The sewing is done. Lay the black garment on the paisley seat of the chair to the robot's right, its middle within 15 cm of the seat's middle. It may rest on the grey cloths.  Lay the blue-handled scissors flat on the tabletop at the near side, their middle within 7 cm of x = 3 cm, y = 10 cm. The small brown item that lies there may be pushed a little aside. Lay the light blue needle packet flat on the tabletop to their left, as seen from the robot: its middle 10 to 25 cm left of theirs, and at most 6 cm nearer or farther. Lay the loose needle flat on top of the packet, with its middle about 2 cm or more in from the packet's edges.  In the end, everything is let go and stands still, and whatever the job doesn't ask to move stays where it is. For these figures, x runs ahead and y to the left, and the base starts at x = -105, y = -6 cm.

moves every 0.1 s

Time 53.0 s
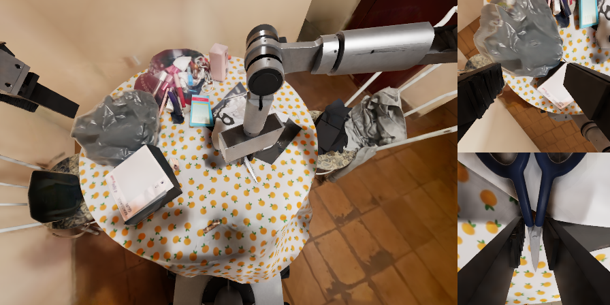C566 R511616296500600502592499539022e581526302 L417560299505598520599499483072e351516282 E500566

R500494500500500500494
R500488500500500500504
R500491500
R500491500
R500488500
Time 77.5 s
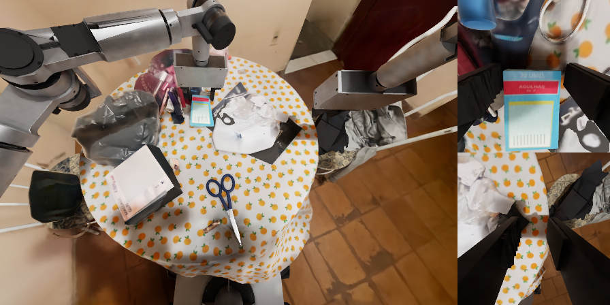C566 R566592324500593536600500499032e636512290 L473614357483597517598514513072e434535297 E500566

L499502500
hold
hold
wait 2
L500501500500500500495
L500501500500500500495
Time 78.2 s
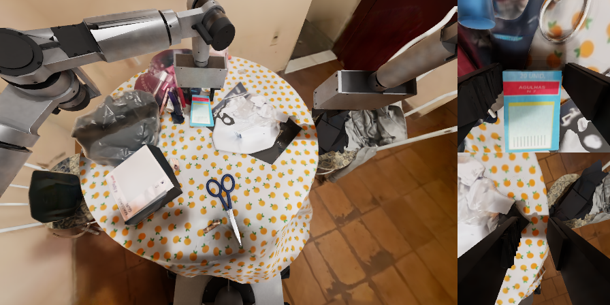C566 R566592324500593536600500499032e636512290 L473614357483597517598514513068e434535297 E500566

L500500500500500500491
L500500500500500500495
L500501500499500500491
L500501500499500500495
L500501500500500500491
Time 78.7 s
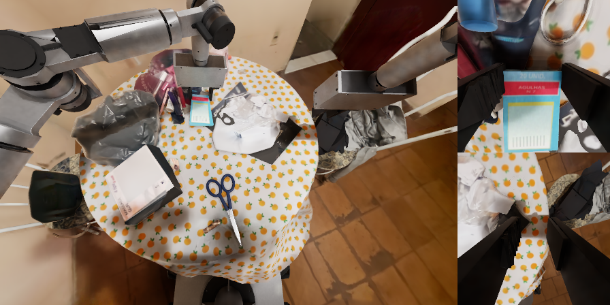C566 R566592324500593536600500499032e636512290 L473614357483597517598514514061e434535297 E500566

L500500500500500500495
L500501500500500500495
L501496499500500500495
L502490498500500500505
L503488498
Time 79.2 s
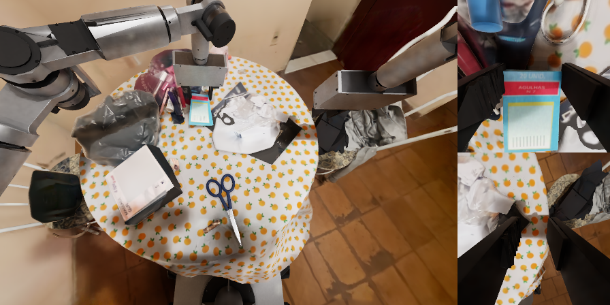C566 R566592324500593536600500499032e636512290 L473612356483597517598515513061e434534297 E500566

L503487498
L503487498
L503487498
L502490499
L502491499
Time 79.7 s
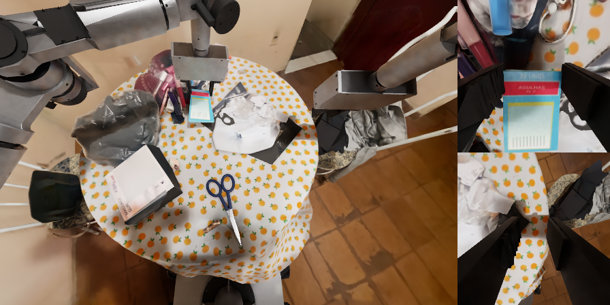C566 R566592324500593536600500499032e636512290 L474605355483597517598515514061e435531296 E500566

L502490498
L502494499
hold
hold
hold
L503500497499502500500e500499500
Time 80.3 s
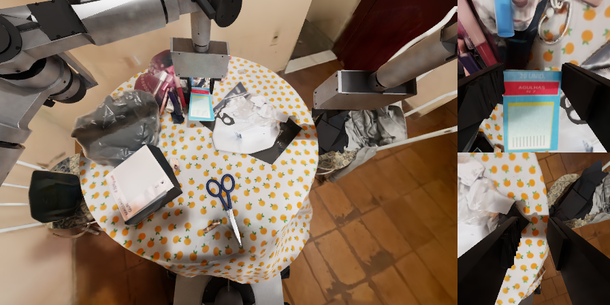C566 R566592324500593536600500499032e636512290 L475603354483597517598515513061e435529295 E500566

L513500487498506499500e500497500
L525500473497510499500e499493499
L534498460496515499500e501491498
L539495448496519498500e500488497
L540493438496522498500e499486497
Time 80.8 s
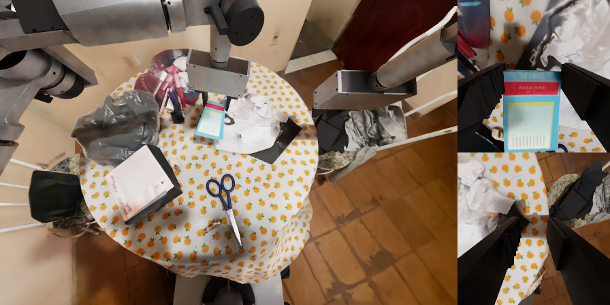C566 R566592324500593536600500499032e636512290 L491601334490598514598512485061e436524294 E500566

L536490431496524498500e501485495
L530489426496525498500e500485495
L521488424498526499500e501485495
L513489426499526500500e501486494
L505490432499524500500e501487494
